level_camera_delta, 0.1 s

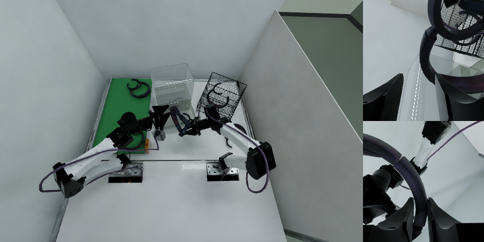R 37 721 317, -93 34 -14, 34 63 -70, 15. L -44 598 371, 93 -5 36, 18 93 -33, 40. Camera 964, 3 88 47, 100 -4 0

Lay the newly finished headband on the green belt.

R500500500500500500485 L515495506502499498501
